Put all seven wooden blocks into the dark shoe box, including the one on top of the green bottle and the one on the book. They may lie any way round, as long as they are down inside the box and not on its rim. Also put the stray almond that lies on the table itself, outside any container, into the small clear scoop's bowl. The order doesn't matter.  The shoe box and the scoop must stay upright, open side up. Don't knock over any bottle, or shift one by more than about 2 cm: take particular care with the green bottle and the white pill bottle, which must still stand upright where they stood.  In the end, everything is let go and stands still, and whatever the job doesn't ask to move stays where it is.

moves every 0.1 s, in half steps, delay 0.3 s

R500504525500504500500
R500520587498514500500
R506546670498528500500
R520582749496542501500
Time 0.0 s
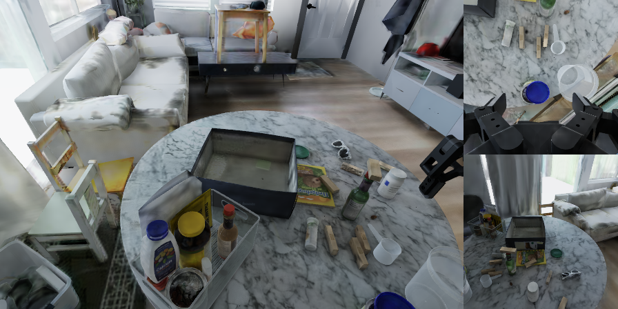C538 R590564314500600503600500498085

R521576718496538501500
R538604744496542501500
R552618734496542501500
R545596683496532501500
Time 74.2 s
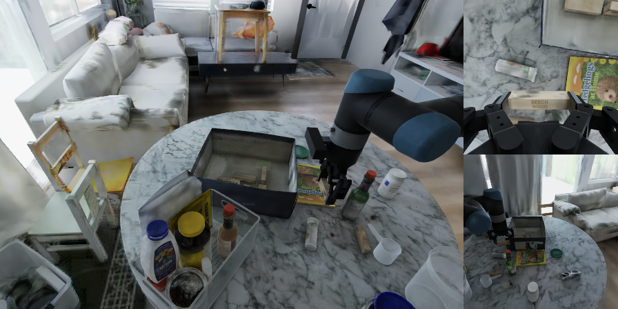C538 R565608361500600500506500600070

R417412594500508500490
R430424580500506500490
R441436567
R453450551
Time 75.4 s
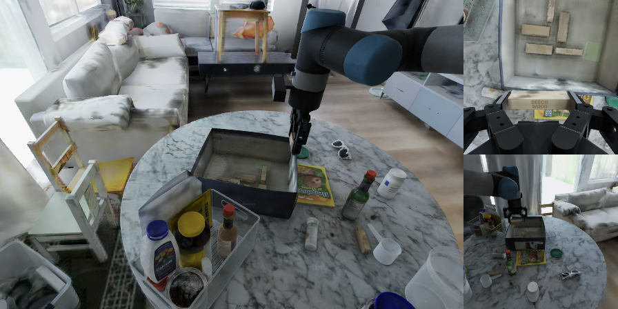C538 R547589382500600500510500599070

hold
hold
hold
hold
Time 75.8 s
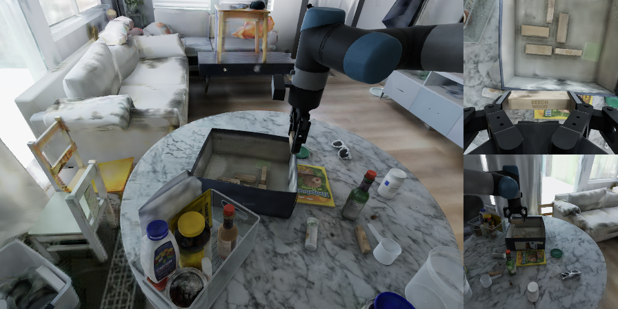C538 R546589382500600500511500599070

R496530507500502500490
R482604527500506500490
R470700543500508500490
R463784549500512500490
R470748537500510500490
R475760525500510500490
R484716510500508500490
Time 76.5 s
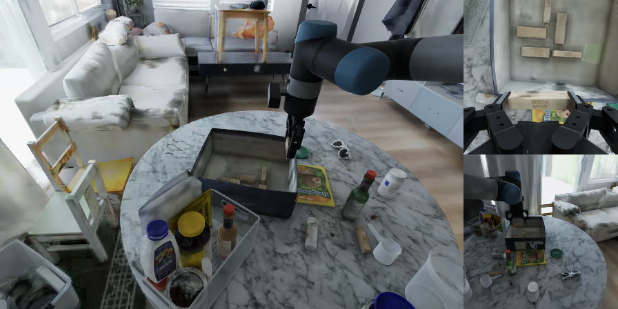C538 R544603385500600500513500599070

R490658502
R496604499
R497558497
R499532496
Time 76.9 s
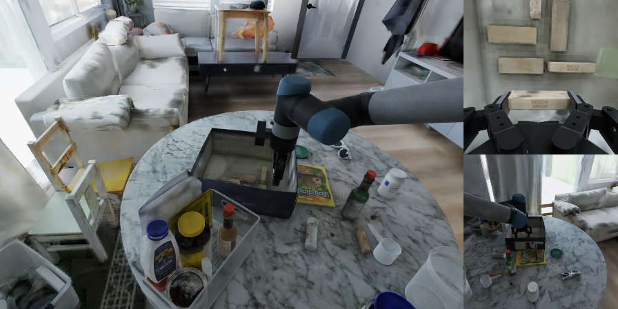C538 R541632389500600500517500599070

R500514498
hold
R502494500
R500490500
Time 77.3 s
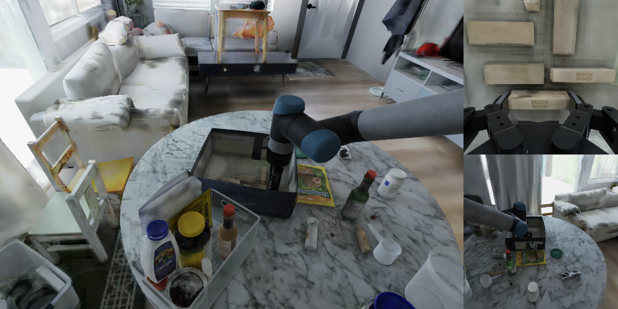C538 R540640388500600500518500598070

R500490500
R500490500
R500490502
R500490502
R499492502
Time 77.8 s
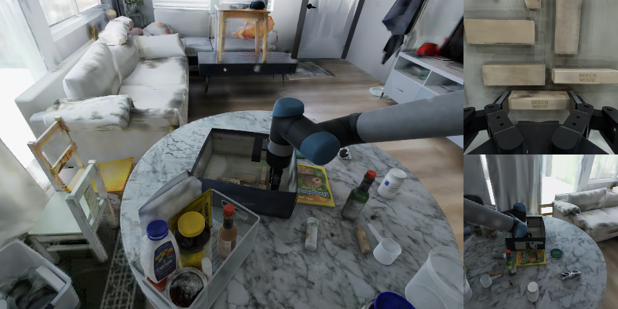C538 R541640388501600499518500598070

R499494502
R499496502
hold
hold
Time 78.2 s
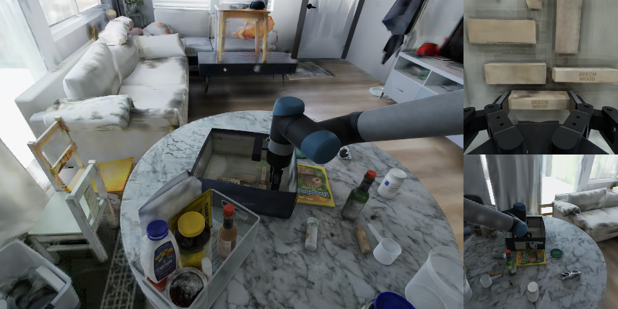C538 R541639388500600499518500598070

hold
hold
R500502500500500500515
R500500500500500500515
R500478500500500500515
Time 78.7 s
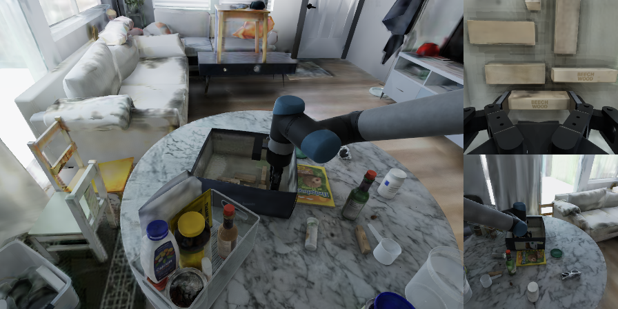C538 R541639388500600500518500598070

R502456500500500500515
R503420497498488500513
R505392497498476499500
R508376492495460497500
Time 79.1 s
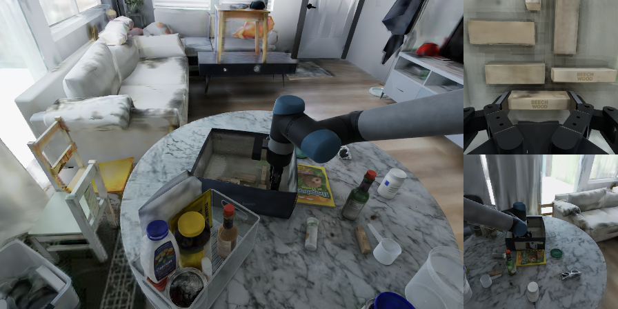C538 R540638388500600500518500598085

R512368489495450495500
R517368485493442496460
R522368482492436494460
R527372477492434494460
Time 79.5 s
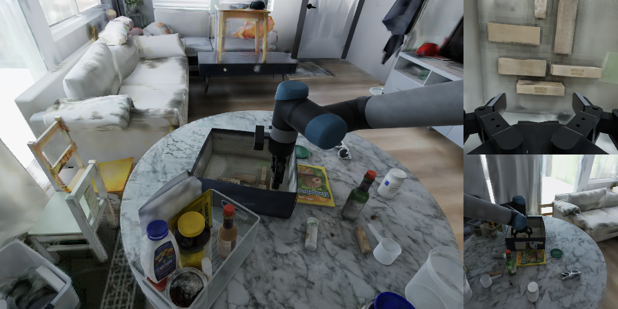C538 R541625388501600499507501600085

R532374473492434494490
R536386470492440494460
R538398470492444494472
R534422473495456495485
